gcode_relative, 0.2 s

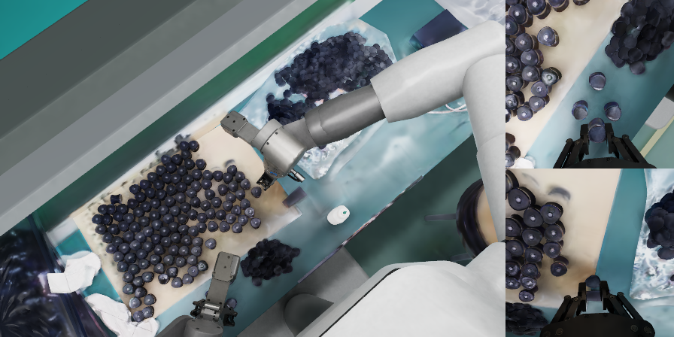R 324 -123 54, 0 -1 -100, 17 -99 1, 18. L 190 143 52, 13 -17 -98, -82 -58 -1, 21. Camera 193 45 1054, 17 -14 -98, -64 -77 0

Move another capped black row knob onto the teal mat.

T1 G91 G1 X-1.6 Y14.8 Z-0.1 A0.0 B0.0 C0.0 S11.4
T2 G91 G1 X-6.6 Y11.3 Z-4.4 A0.0 B-0.4 C1.5 S14.2
